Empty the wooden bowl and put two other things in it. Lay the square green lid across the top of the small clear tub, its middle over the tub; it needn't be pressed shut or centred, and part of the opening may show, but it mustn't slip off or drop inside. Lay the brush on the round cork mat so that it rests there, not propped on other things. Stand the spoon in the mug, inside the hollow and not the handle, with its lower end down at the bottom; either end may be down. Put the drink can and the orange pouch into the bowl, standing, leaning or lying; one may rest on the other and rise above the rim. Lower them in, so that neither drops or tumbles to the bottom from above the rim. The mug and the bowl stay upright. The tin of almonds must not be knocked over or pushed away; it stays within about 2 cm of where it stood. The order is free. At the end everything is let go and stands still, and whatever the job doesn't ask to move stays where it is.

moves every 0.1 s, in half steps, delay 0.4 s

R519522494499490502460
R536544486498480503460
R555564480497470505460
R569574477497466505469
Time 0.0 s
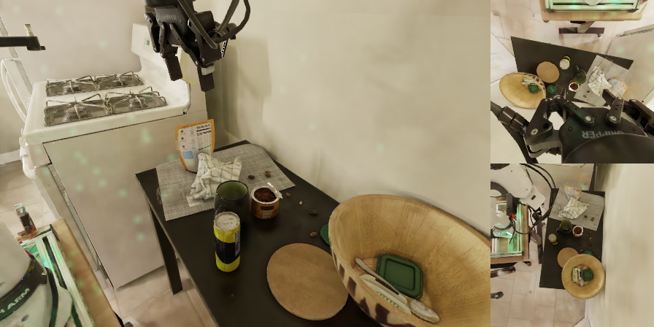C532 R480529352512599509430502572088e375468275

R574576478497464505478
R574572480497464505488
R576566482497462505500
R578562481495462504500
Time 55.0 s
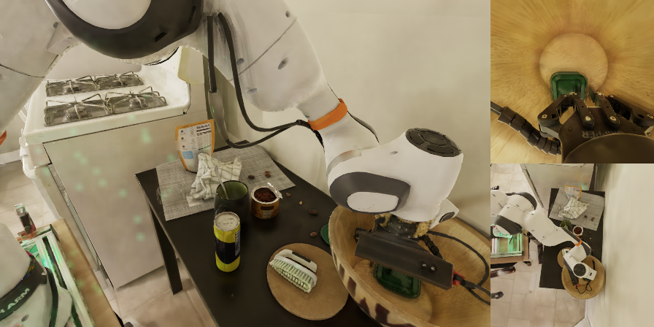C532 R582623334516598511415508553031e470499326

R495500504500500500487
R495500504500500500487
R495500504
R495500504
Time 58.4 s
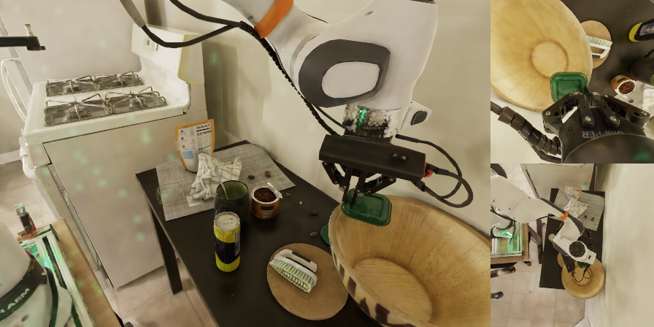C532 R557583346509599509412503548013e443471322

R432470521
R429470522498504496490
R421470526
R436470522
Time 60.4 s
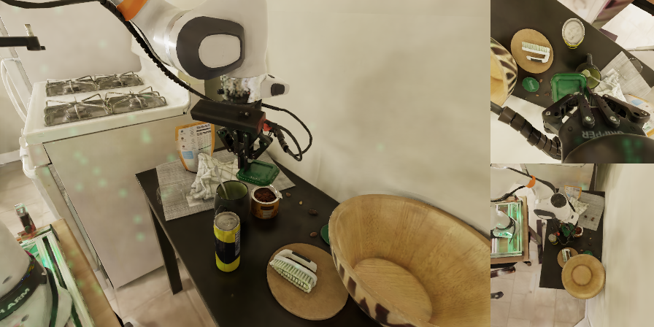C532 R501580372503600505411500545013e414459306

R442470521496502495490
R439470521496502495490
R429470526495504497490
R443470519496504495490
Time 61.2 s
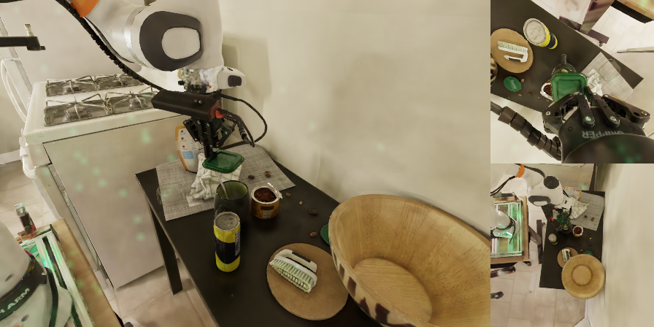C532 R480579382502600504410500544013e407458302

R441480525497506498490
R436484529497506498490
R426488534498506499490
R442488528
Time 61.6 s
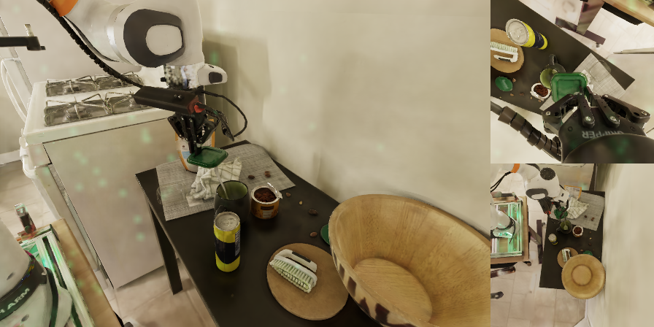C532 R469579387502600503410500543013e405458300

R449506525498504499490
R457526524
R457540527497504501490
R472534527
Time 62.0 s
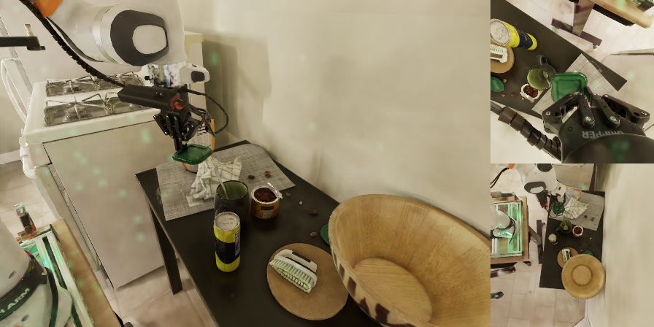C532 R458580392502600502410501543013e403458301

R489538524
R502538521501506498490
R509536518502506497490
R510532517502506497490
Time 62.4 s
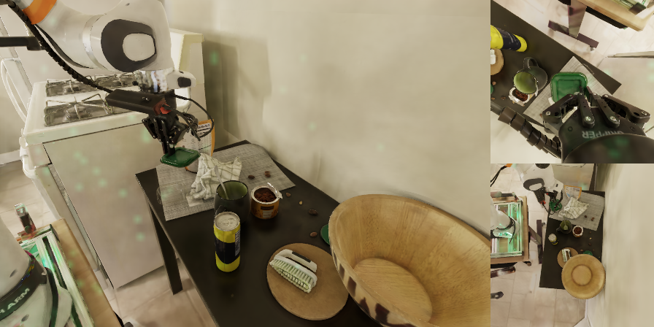C532 R450585393500600500409500542013e404458302

R510526517502506497490
R510518517502506497490
R510512517
R510510517
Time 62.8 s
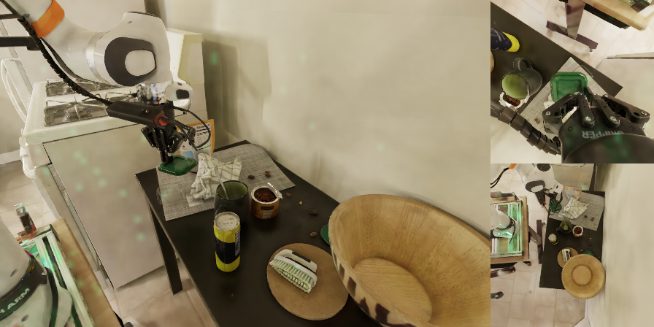C532 R448592394499600499409500542013e406458308

R510510517
R510510517
R510506517
R510500517
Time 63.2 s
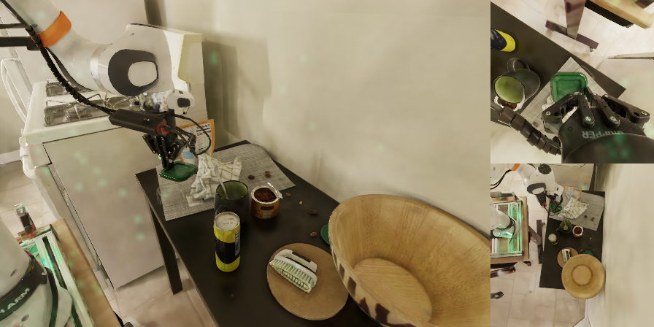C532 R448597394499600499409500542013e408458311

R510494517
R510490517
R510488517
R510490514
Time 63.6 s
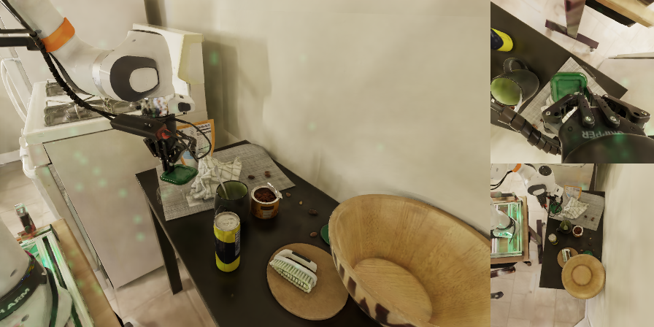C532 R448600394499600499409500542013e409459313

R509490511
R510492507
R509494504
R507498500
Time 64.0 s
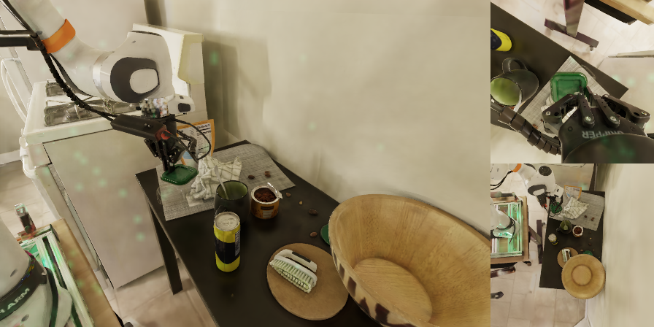C532 R448600395500600500410500543013e409459314

R504500498
hold
hold
hold
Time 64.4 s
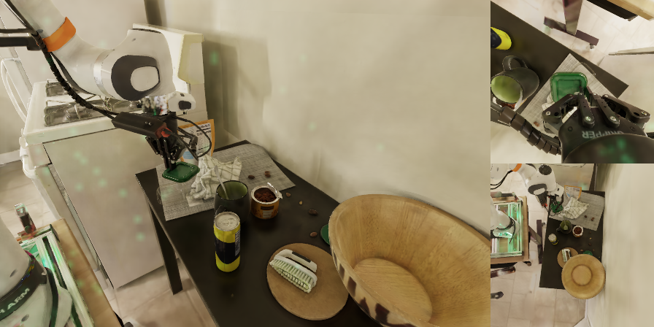C532 R449599397500600501410500544013e409459314

hold
hold
hold
hold
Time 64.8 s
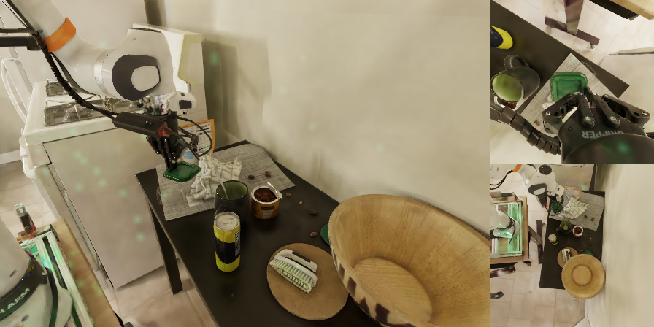C532 R449598397501600501410501544013e409459314

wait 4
R479520505499498502490
R460542509
R444558510
R450554512499498502490
R462556510
R474554506
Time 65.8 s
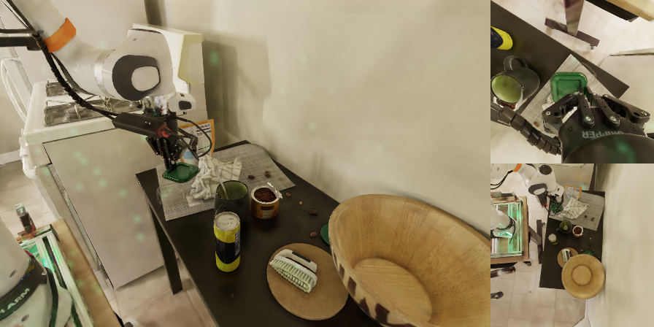C532 R448599396501600500410501544013e409459315

R483548508
R485544507
R487536505
R488530504
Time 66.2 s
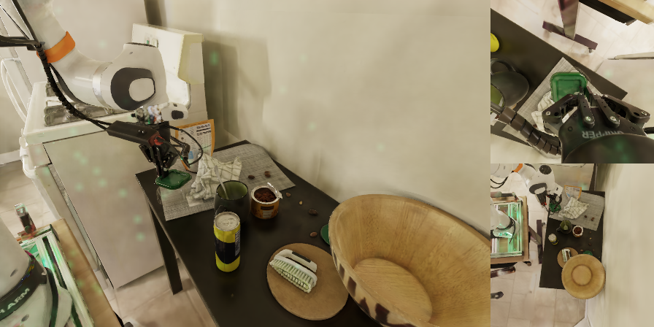C532 R442607397499600497410500543013e411460321

R489524505
R489522505
R489522505
R489522505
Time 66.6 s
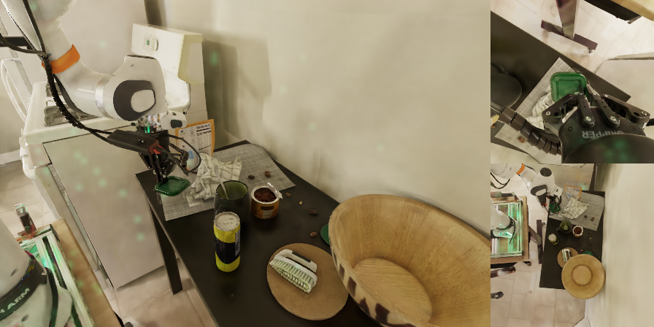C532 R440613398499600496410500543013e413462326

R491516503
R493510503
R495504504
R495502504
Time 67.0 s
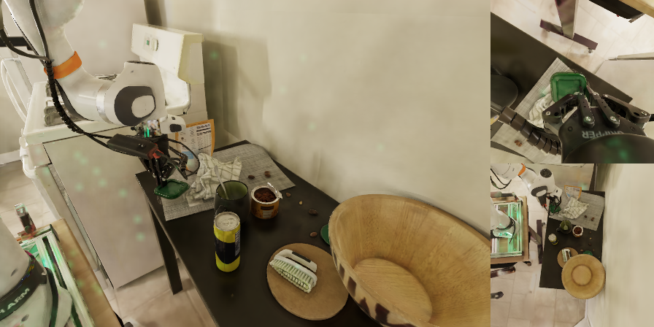C532 R439616398499600496410500543013e414463328

R497500505
R497502501
R498502496
R500502493
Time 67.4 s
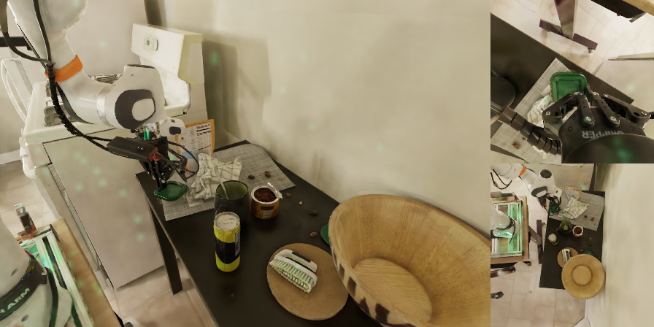C532 R438617398499600497410500543013e415463330

R502500494
R502498497
R504498498
R503496499
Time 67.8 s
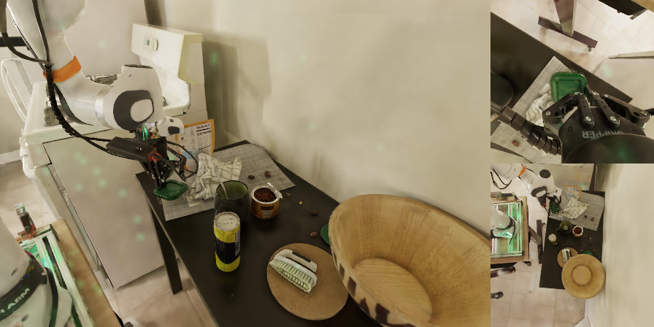C532 R438618399499600499410500543013e415463330

hold
hold
hold
hold
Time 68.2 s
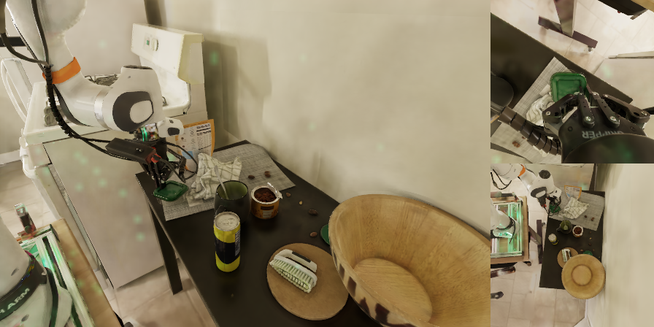C532 R438618398499600499410500543013e415463330

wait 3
R499498497500500500515
R499498497500500500515
R499500497500500500515
R499500497500500500507
hold
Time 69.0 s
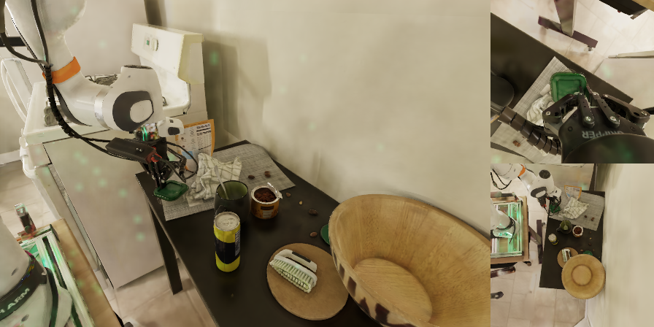C532 R438618399500600499410500543013e415463330

hold
hold
hold
hold
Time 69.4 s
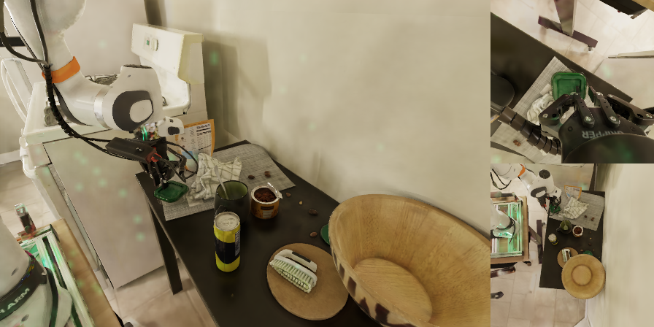C532 R438617398500600499410500543028e414463329

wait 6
R501474503500500500516
R502448504500500500516
R507414515499508502514
R511388522497516501500
R517370539499526502500
R521362551498534503500
R526366564498536503500
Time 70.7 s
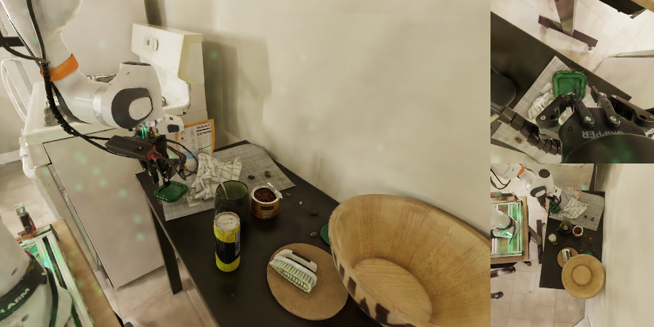C532 R439615399500600500410500543042e413462327

R531374572497536505500
R537388584497534505500
R542398592495532507500
R546408599495530507500
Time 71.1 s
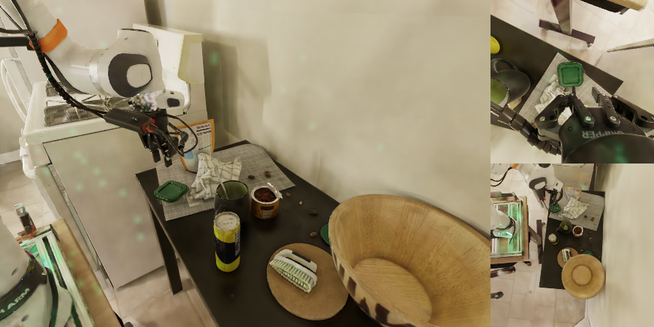C532 R442597404502600500415502552044e409459317

R547416608495530507500
R548442610494530508500
R546466607494528508500
R541486596493526507500
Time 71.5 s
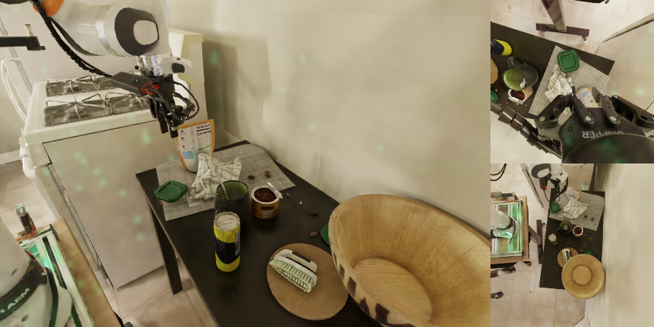C532 R447578414503600501424501565044e407459314

R531500575493520507500
R524520560493516507500
R519532547494514505500
R516538540494512505500
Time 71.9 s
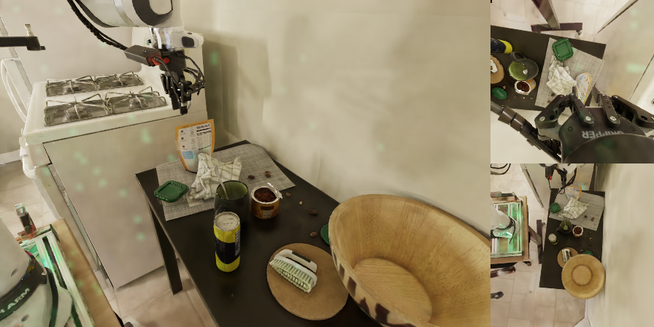C532 R454565427502600502434500575044e410460320

R512538535494510505500
R513534533495508504500
R512530532495508504500
R513528531496508502500
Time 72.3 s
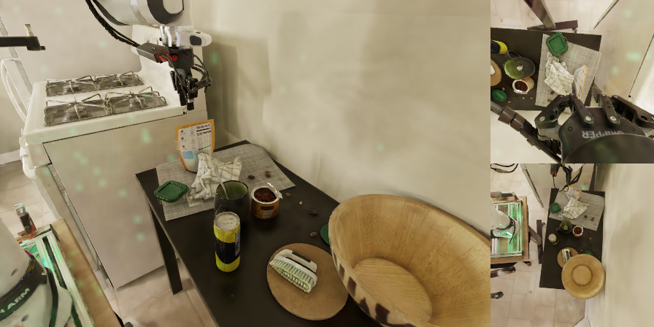C532 R457566434501600501440500580044e414462327

R513528531496506502500
R511528530498506503500
R510524528
R509520526
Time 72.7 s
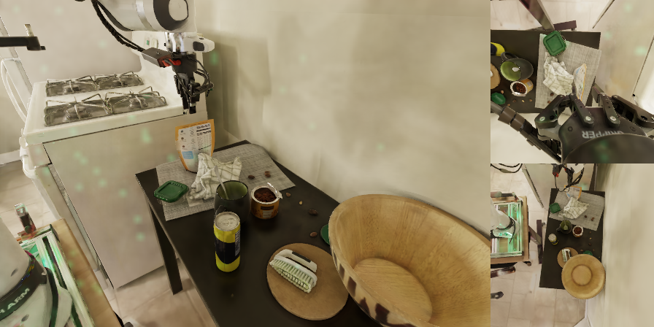C532 R458570436500600500443500582044e416464331

R509516523
R507514522
R505514521
R505514518
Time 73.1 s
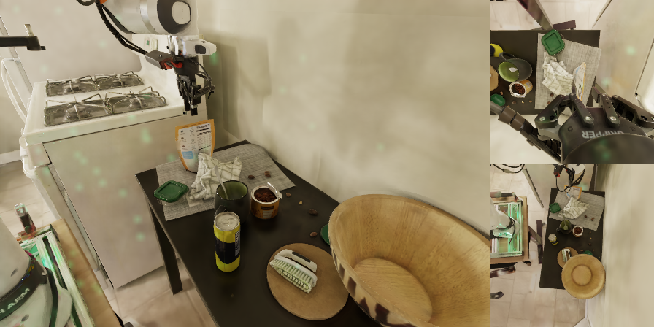C532 R459572438500600499444501583044e417465333

R501512513
R500506507
R496500502
R494496498
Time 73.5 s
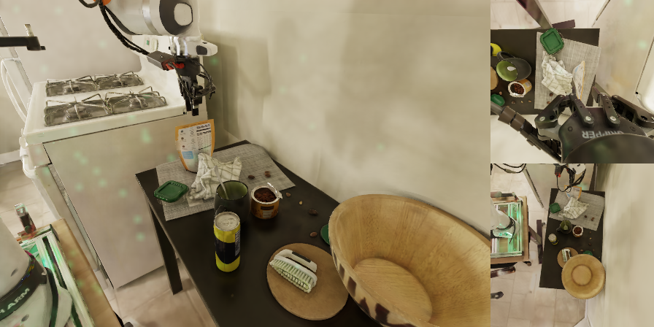C532 R459572439500600499445501583044e418466335

R492494497
R493496495
R495496494
R497496493
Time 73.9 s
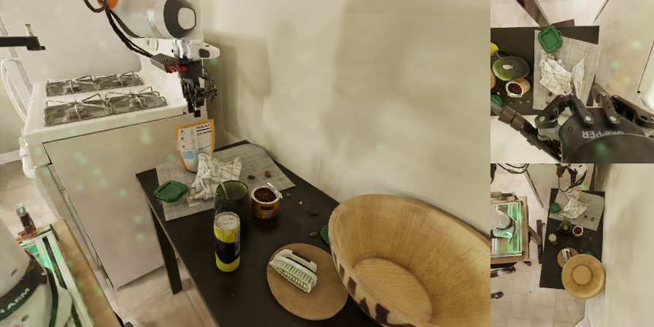C532 R460574441499600499445501584044e419467337

R497496493
R497496493
R497496493
R496496495
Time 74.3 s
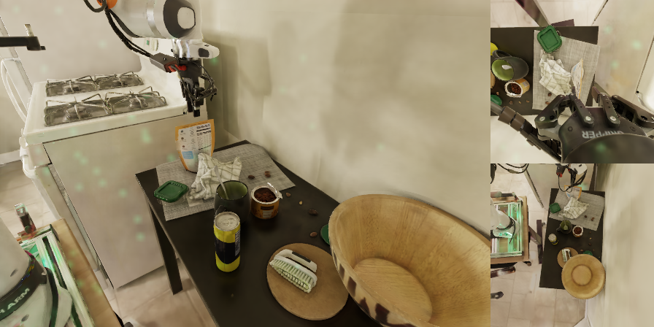C532 R460574441499600499445500584044e419467337

R496498495
R498500496
hold
R499502497
R499502497
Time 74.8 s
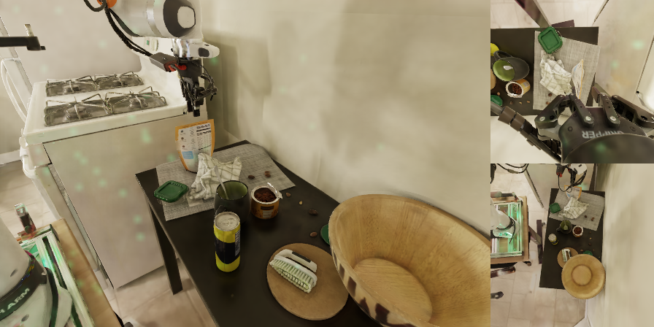C532 R460574441499600499445501584044e419467336

R499502497
R499502497
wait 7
R504526501501500498500
R506544502502500497500
R508558503
R508550506
R510548510
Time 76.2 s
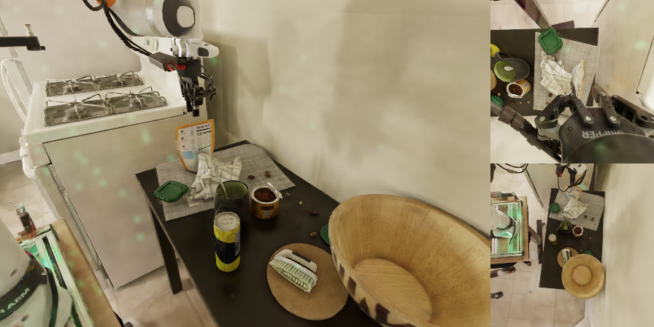C532 R459574440499600498445501584044e419467336

R512542511
R513540513
R513538513
R513534513
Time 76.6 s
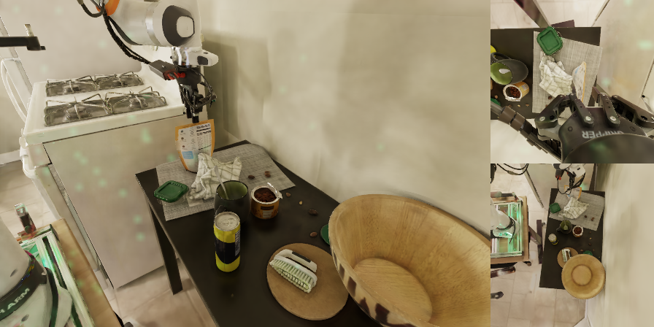C532 R459579439499600499445500584044e419467337

R513532513
R513532513
R513532513
R511528512
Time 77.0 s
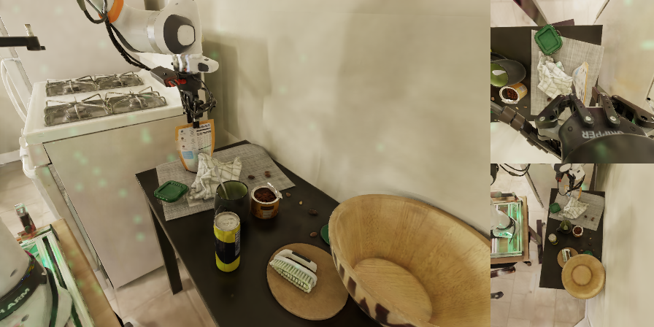C532 R459583439498600499446500584044e420468338

R512522511
R514516512
R514512512
R513512513
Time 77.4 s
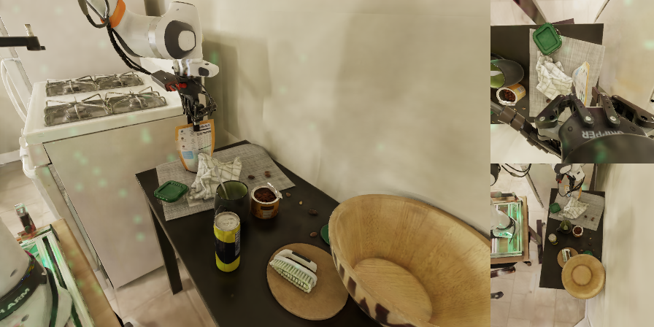C532 R459586439498600499446500584044e420468339

R513512513
R512512511
R509508508
R507504507
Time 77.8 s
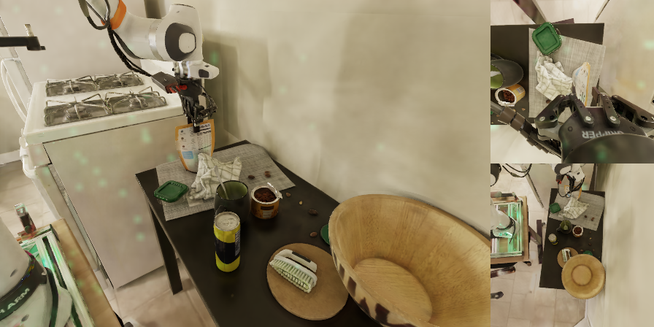C532 R459587439498600499446500584044e421469339

R505500506
R503496507
R501496506
R498498503
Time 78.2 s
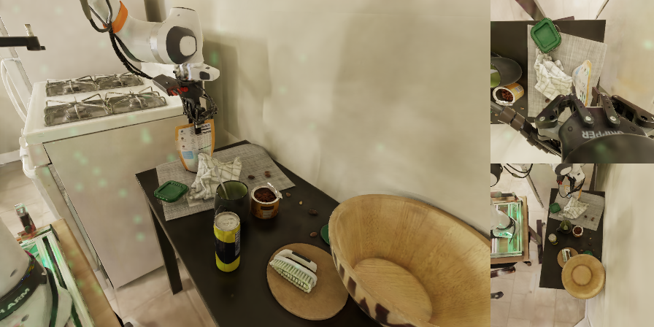C532 R460589440499600499445500584044e421469340

hold
hold
hold
hold
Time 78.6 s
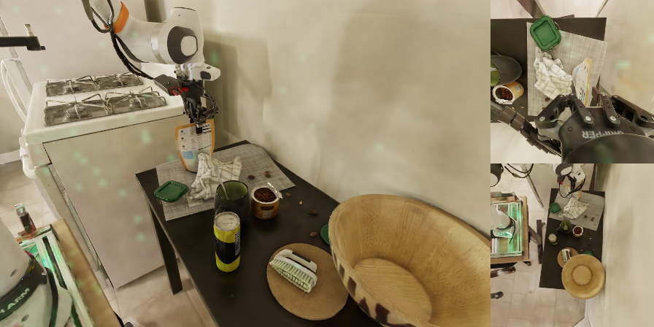C532 R461589440500600500445500584044e421470341

hold
hold
hold
hold
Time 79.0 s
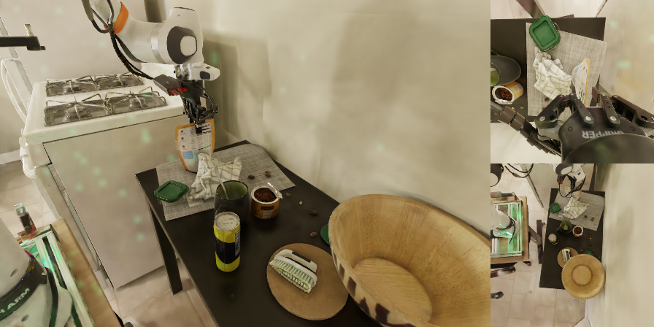C532 R460589441500600500445500584044e421470341

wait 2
R501498498500500500460
R501498498501500498460
R501498498501500498460
R500498500500500500469
R498498499500502500478
R498498499500502500488
R498498499500500500495
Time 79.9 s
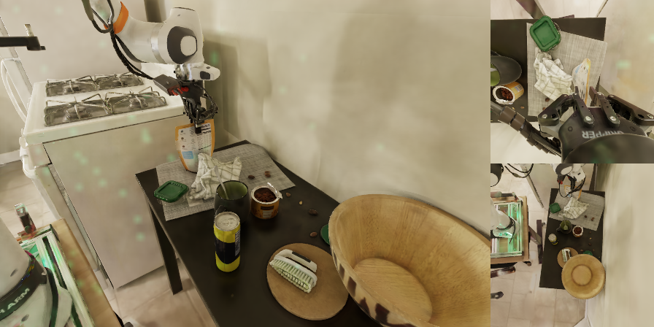C532 R460589440500600499445501584027e421470341

R498498499500500500495
R500498500500500500495
hold
hold
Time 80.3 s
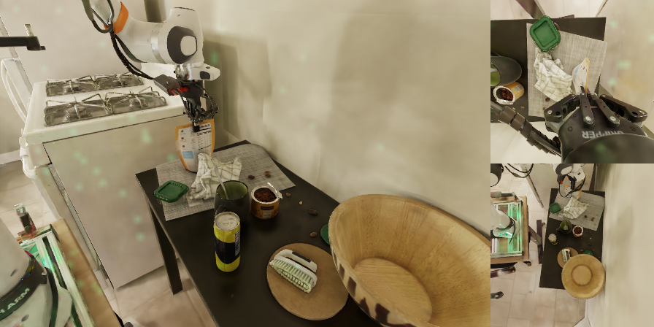C532 R460589441500600499446501584005e421470341

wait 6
R492472509
R485446519
R485408519500506500495
R487380515501512498495
R494358505501520498496
R498348499502524501496
R521356476502528501496
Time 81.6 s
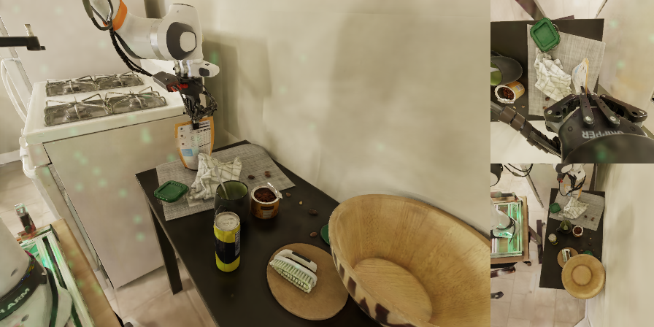C532 R460585442500600499446501584004e420469340

R541370458502532501496
R557410445501530503496
R563442439502526504496
R563466439502522504496
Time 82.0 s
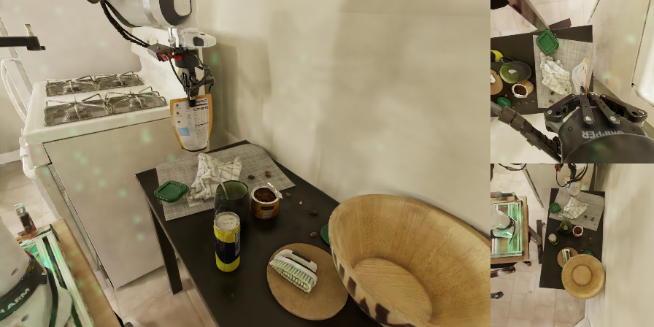C532 R459564443502600499454502589004e417466335

R542486456504514505496
R538494456503512507496
R540498449503510507496
R548500441503512507496
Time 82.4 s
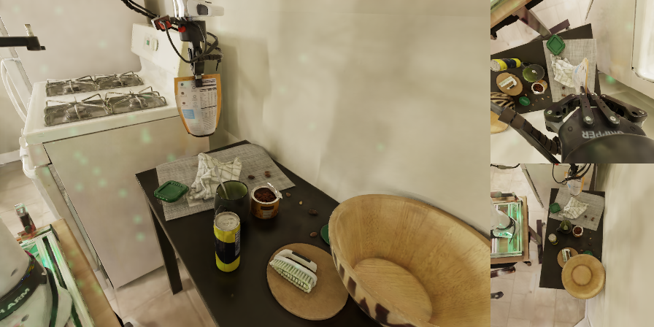C532 R468548435503600498468502595004e416463328

R537502450504508505496
R537502446504508505496
R538504444504506505496
R549504436504508505496
